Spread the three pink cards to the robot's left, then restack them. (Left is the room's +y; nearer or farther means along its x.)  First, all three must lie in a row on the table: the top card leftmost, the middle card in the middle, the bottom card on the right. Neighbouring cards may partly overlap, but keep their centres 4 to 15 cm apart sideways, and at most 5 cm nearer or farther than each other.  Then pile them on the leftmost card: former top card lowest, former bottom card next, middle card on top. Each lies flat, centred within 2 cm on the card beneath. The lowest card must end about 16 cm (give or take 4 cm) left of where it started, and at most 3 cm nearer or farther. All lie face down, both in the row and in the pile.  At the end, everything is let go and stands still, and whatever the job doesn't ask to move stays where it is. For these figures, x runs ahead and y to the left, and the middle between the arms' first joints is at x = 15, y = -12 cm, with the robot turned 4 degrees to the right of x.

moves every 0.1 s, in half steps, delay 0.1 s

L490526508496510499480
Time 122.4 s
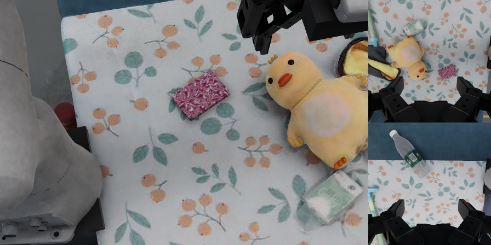C567 R558616199500600501402500478085e441532174 L531615321503600502402503481085e413531295

L479554517490518500480
L474572522486520499483
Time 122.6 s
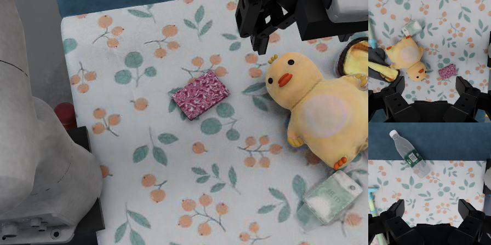C567 R558616199500600501402500478085e441532174 L530618322502600500401502486077e413531296

L486544513492514498492
L489536510494514499500
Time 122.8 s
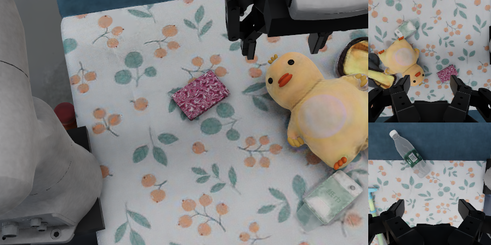C567 R558616199500600501402500478085e441532174 L527625325502600495400502492064e413531298

L482548514492520500500
L474570522487522501500
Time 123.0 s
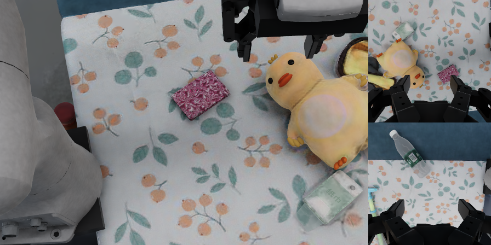C567 R558616199500600501402500478085e441532174 L525628325502600493400502499064e413531299

L478568521488522499500
L481560520489524501500
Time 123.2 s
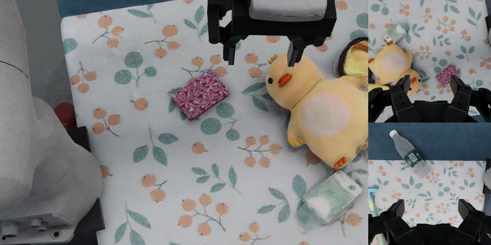C567 R558616199500600501402500478085e441532174 L522636328501599488400502507064e415530301

L481556520489522501500
L481558520489522501500
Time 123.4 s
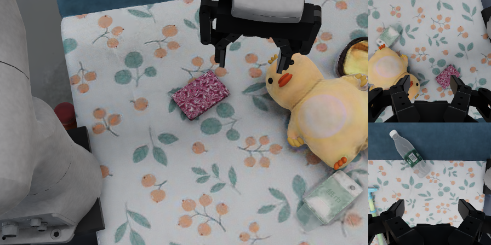C567 R558616199500600501402500478085e441532174 L519642330499599484401501515064e418529303

L481560520491524502500
L482552516493520502500
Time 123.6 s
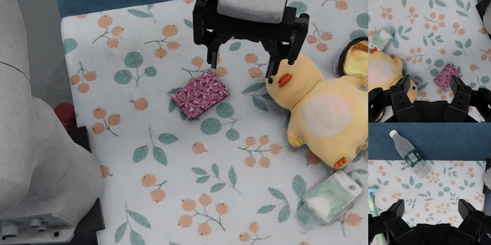C567 R558616199500600501402500478085e441532174 L517648332496598480403501524064e423527306

L483552518491522502500
L481556518489528503500
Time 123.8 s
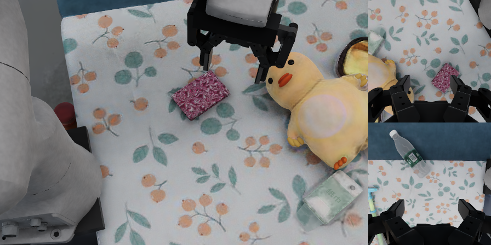C567 R558616199500600501402500478085e441532174 L515654333494597478405501532064e428526309

L485548519493520504500
L487548517493520502500
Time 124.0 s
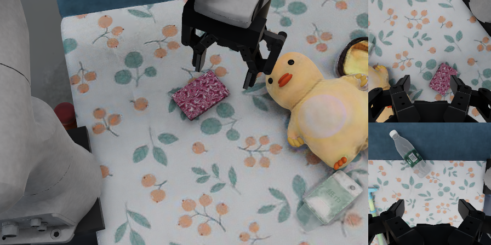C567 R558616199500600501402500478085e441532174 L512660335490596475409501541064e434525311

L484550515491528504500
L484540515493518504500
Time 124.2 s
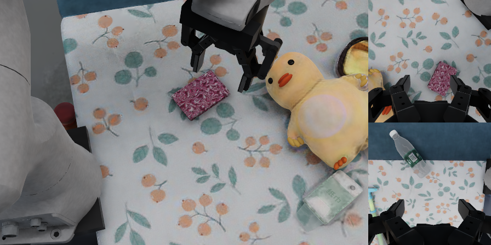C567 R558616199500600501402500478085e441532174 L510664336486595473413501549064e441524313

L494536515497518503500
L494530509496524501500
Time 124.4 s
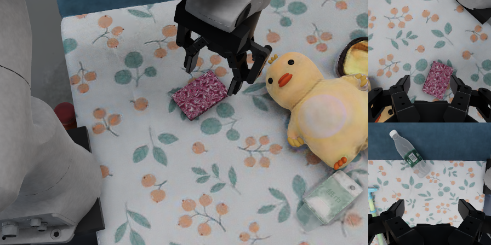C567 R558616199500600501402500478085e441532174 L508669338482595473416500555064e448524315

L484536513495518505500
L493530513497518503500
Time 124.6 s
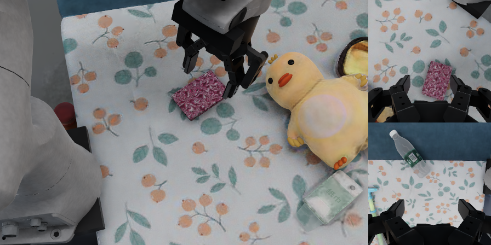C567 R558616199500600501402500478085e441532174 L506672339479594473421500562064e453524315

L496520507496518501500
L494520507498514501500
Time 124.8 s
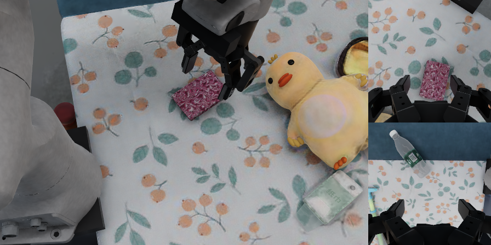C567 R558616199500600501402500478085e441532174 L506675340476593473426500567064e458525316

L494518507498512501500
L499512506500508502500
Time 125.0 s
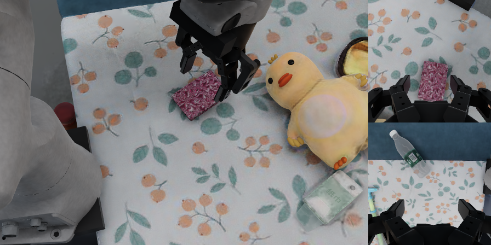C567 R558616199500600501402500478085e441532174 L505677341474593474430500571064e461525316

L499510506498510501500
L497512505498516501500
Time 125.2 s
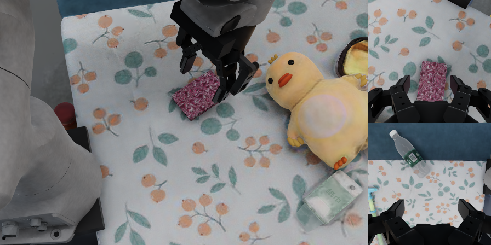C567 R558616199500600501402500478085e441532174 L504678341472593474432500573064e463526316

L497514505500518502500
L499514504500516502500
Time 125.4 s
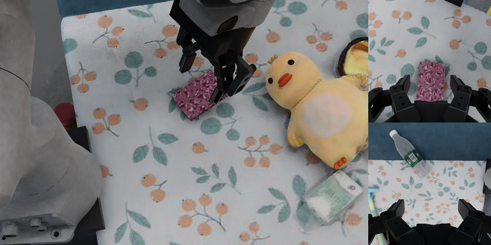C567 R558616199500600501402500478085e441532174 L503679342470592475437501577064e465526316

L499508504500508500500
L499502504
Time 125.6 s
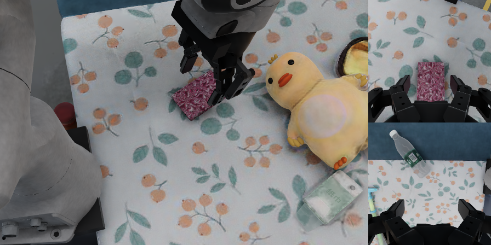C567 R558616199500600501402500478085e441532174 L503680342468592476441500581064e467527316

L502500500
hold
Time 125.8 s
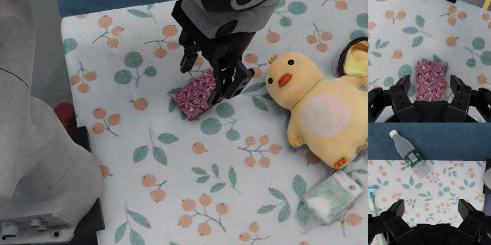C567 R558616199500600501402500478085e441532174 L503680342469592477441500581064e468527316

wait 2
L500506500
L498512500
